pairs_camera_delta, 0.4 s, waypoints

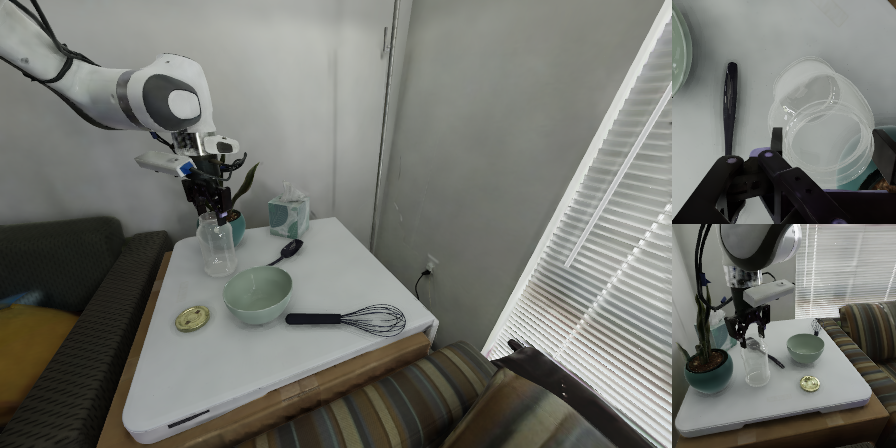R -321 -12 605, -6 89 45, -89 -25 38, 67. Camera 439, 5 -89 -45

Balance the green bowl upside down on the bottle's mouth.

position x=+0 y=+2 z=+0 rotation rx=-0.1 ry=+0.0 rz=+0.0 grip=+18
